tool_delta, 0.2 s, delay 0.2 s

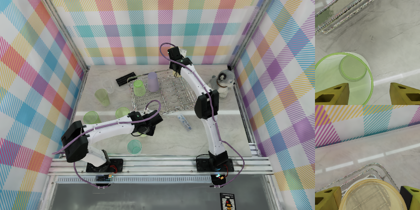R 131 773 749, 19 68 71, 97 -1 -25, 58. L -70 856 347, 6 94 33, 96 4 -29, 39. Camera 960, -1 86 50, 100 1 0

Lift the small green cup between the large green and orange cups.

R450491558499498499460 L498506536499500498501
